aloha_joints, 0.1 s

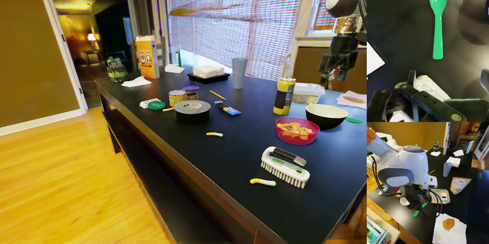R joints -42 13 -3 -138 2 152 -26, 352 -349 125, 0 0 -100, 34 94 0, 88. Camera 169 512 327, 71 -53 -45, -62 -78 -6
[-0.727, 0.234, -0.052, -2.405, 0.030, 2.650, -0.447, 1.00]

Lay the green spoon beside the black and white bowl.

done
